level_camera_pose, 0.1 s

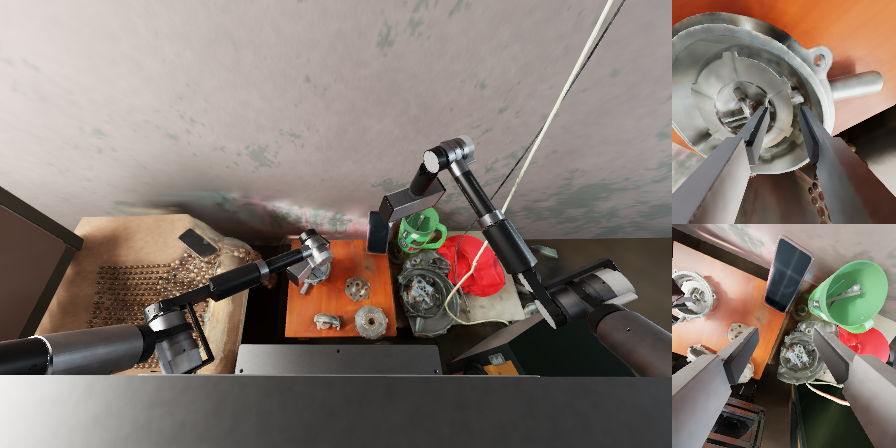R 183 726 455, -5 99 13, 92 0 39, 46. L -99 949 380, -8 100 6, -62 0 -78, 25. Base. Camera 978, -1 85 52, 100 1 0
R546681364495599513592500539046 L475737345492600506438500422025 B500500500

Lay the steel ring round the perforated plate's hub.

L475737345492600506438499422019
